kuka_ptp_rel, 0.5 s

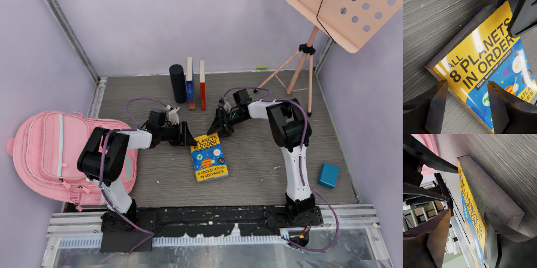R joints 19 128 80 -18 -61 27, 347 -18 50, -10 89 -44, 5 -44 -90, 42. L joints -20 101 45 10 37 -21, 313 72 49, 31 -75 -58, -37 -66 65, 45. Camera -188 6 964, 51 2 -86, -2 -100 -4

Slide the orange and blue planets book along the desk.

R: PTP_REL {A1 -1.92, A2 -2.68, A3 -5.38, A4 6.15, A5 2.01, A6 3.88}
R: GRIP(42.8)
L: PTP_REL {A1 0.94, A2 7.60, A3 11.23, A4 -8.41, A5 2.77, A6 4.86}
L: GRIP(44.1)
